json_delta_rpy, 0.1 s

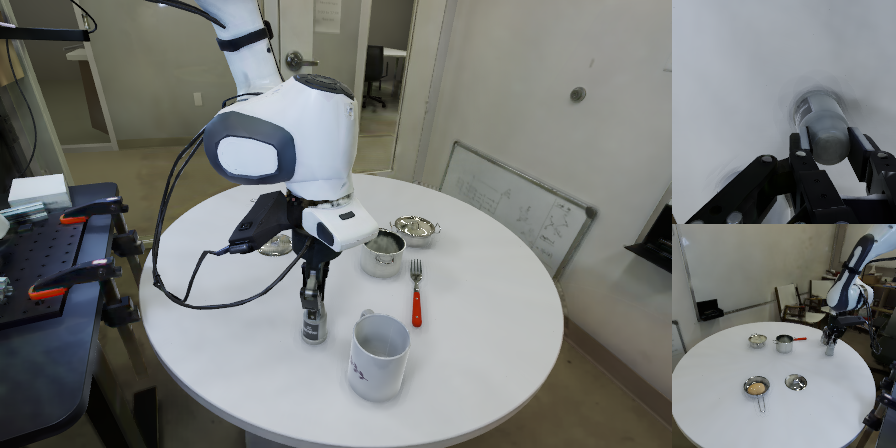R 489 -217 69, 0 0 -100, 52 85 0, 31. Camera 329 -599 475, 38 77 -51, 91 -40 6

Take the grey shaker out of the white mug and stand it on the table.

{"arm": {"grip": 0.00}}
